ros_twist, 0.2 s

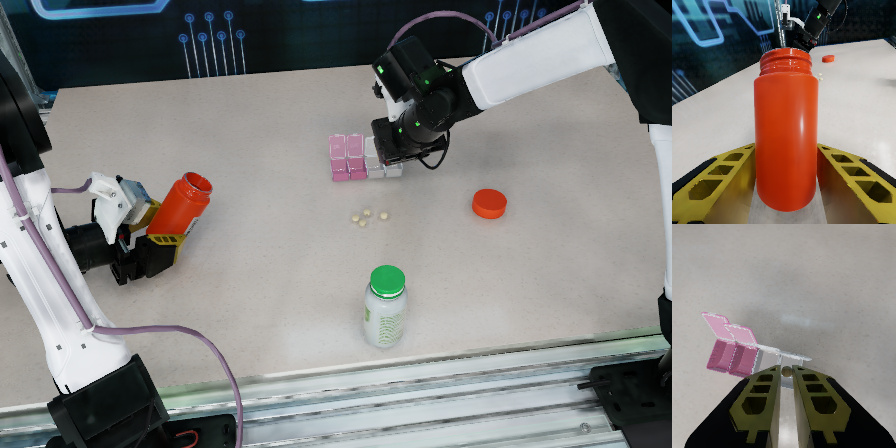R 432 -54 48, 61 12 -78, 20 -98 0, 10. L 305 285 52, 47 -84 -26, -88 -44 -16, 52. Camera -294 136 620, 71 -9 -70, -14 -99 -1

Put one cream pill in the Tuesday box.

right_twist: {linear: {x: 0.002, y: -0.002, z: 0.000}, angular: {x: 0.02, y: 0.01, z: 0.00}}
right_gripper: {position: 0.024}
left_twist: {linear: {x: 0.000, y: 0.000, z: 0.000}, angular: {x: 0.00, y: 0.00, z: 0.00}}
left_gripper: {position: 0.036}
